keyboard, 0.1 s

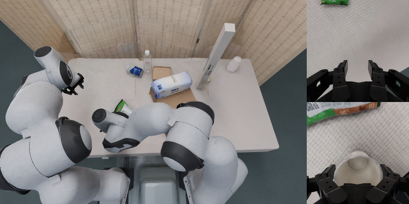R -245 1005 228, 0 100 0, 67 0 -75, 85. L -447 836 442, 0 100 0, -55 0 -84, 40. Camera 1062, -1 92 40, 100 1 0

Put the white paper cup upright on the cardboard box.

R> x2 L> x1
